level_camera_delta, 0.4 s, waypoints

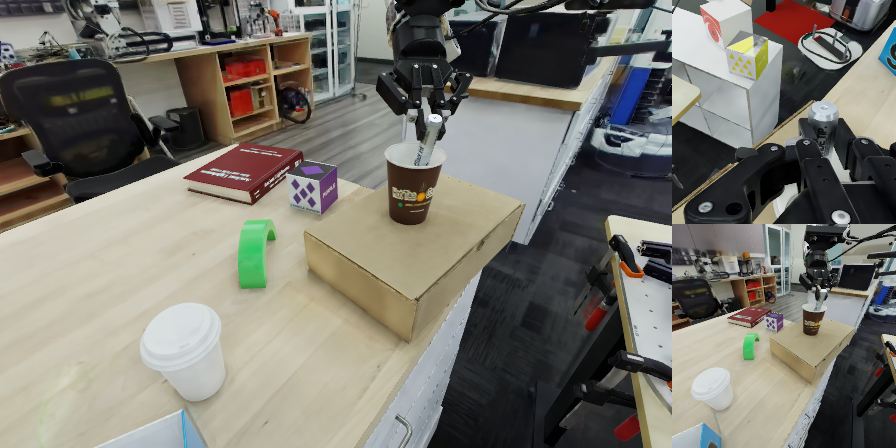R 121 150 433, 0 56 -83, -100 -3 -3, 20. Camera 388, -2 57 82, 100 3 0

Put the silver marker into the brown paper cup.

R495510505496502498480
